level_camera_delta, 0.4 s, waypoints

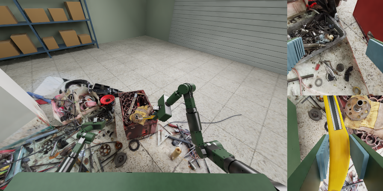R 81 564 391, -43 90 4, 8 -1 100, 26. L -394 800 494, 1 67 74, 100 -3 2, 86. Base. Camera 1007, 1 68 73, 100 -1 0

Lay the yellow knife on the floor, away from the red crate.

R502498492499501499474 L500500500 B500500500
